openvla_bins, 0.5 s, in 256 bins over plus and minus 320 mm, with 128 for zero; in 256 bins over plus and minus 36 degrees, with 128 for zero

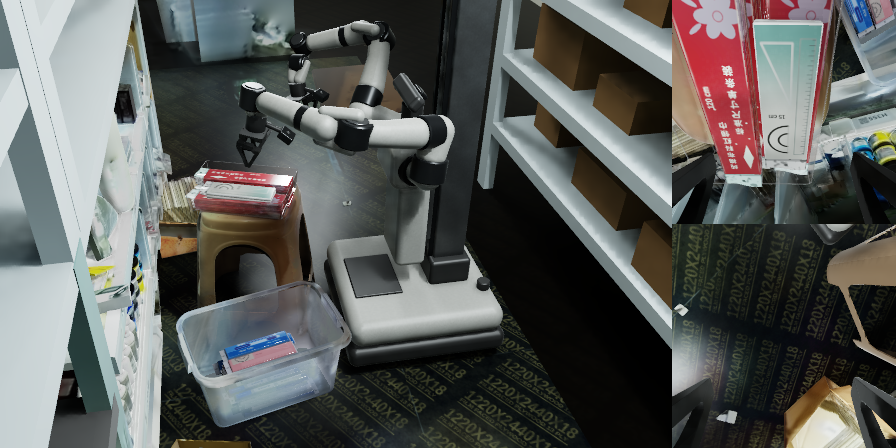R -110 -354 2297, 15 87 47, -52 48 -71, 89. L -235 -192 1895, -17 79 59, -17 57 -81, 85. Base. Camera 1542, 0 -83 -56

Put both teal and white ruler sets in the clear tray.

128 128 128 128 128 128 252 128 128 129 129 129 128 241 128 128 128
